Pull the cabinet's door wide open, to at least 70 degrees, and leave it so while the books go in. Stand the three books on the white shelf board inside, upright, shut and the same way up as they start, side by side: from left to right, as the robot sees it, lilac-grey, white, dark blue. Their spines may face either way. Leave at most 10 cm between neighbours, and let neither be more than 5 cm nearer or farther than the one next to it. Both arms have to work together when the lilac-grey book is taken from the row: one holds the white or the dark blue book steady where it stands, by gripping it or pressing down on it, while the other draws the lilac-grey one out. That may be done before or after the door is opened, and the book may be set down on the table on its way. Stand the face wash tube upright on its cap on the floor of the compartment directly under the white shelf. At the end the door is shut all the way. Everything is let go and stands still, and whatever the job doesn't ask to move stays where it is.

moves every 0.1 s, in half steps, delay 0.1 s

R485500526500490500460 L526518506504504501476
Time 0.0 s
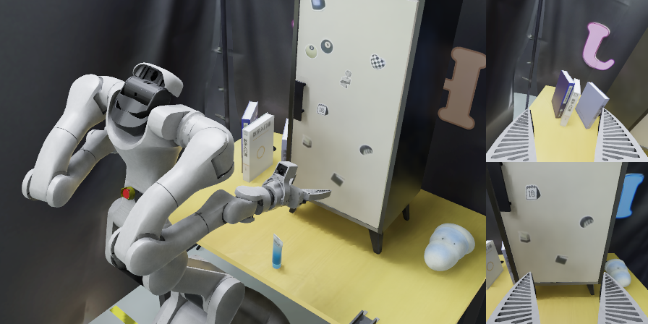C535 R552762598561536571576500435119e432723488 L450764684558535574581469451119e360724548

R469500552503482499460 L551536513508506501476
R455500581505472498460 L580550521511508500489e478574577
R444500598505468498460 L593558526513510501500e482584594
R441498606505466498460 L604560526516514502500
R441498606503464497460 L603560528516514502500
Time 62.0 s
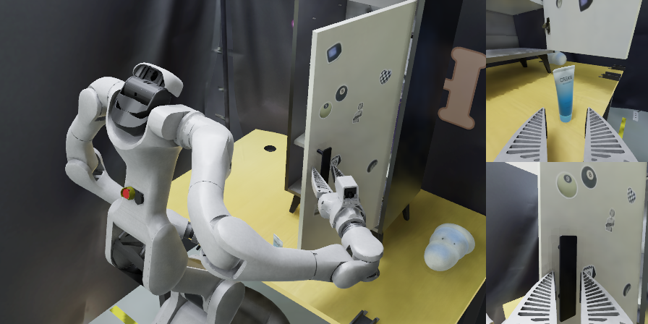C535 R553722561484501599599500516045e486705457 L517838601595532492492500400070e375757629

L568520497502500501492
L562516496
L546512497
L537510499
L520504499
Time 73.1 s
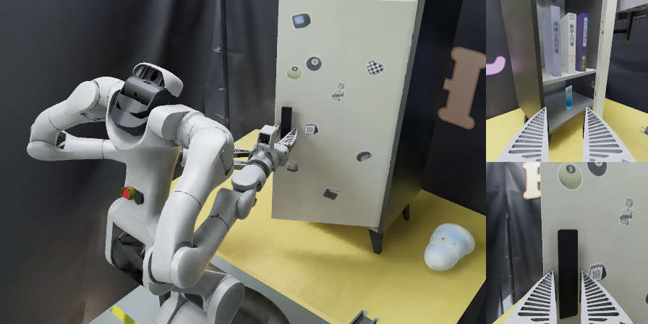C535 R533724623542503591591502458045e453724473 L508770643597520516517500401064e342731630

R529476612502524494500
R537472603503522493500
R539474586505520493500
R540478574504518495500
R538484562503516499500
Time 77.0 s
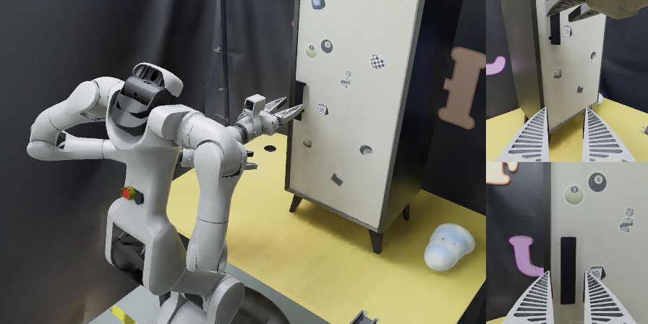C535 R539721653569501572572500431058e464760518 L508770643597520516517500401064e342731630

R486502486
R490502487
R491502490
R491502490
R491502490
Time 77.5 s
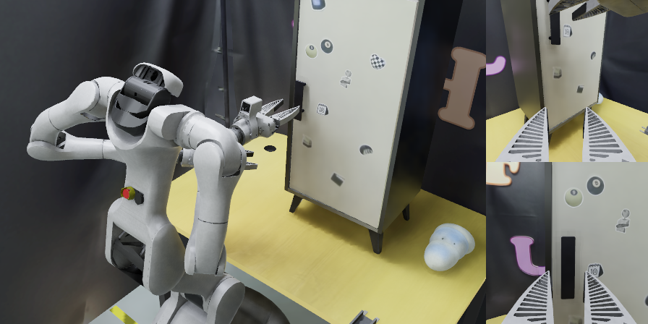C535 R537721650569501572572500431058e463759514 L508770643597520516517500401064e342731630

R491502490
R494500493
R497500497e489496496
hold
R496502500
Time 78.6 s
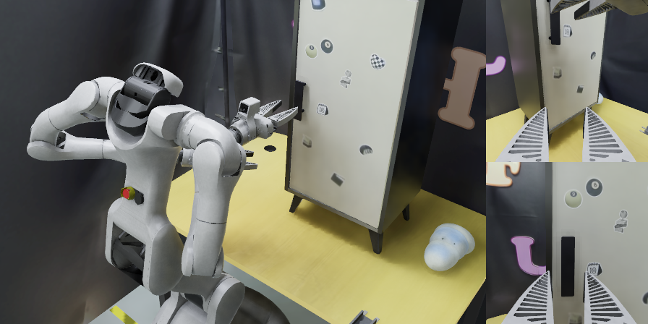C535 R535721649569501572572500431058e462758512 L508770643597520516517500401064e342731630

hold
hold
hold
hold
hold
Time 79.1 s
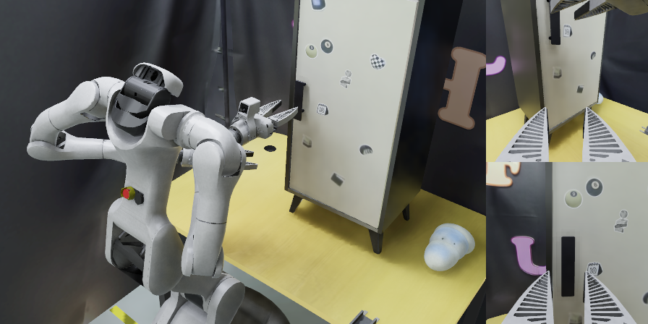C535 R535721649569501572572500431058e462758512 L508770643597520516517500401064e342731630

hold
hold
hold
hold
hold
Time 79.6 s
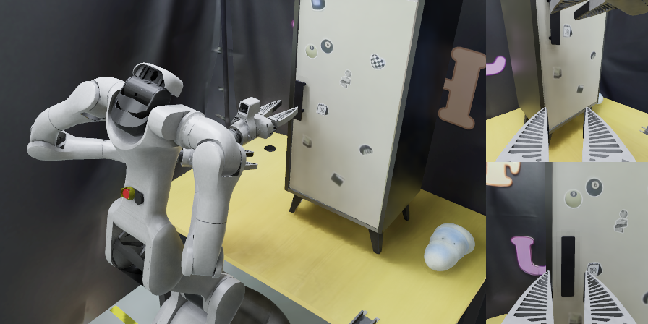C535 R535721649569501572572500431058e462758512 L508770643597520516517500401064e342731630

done
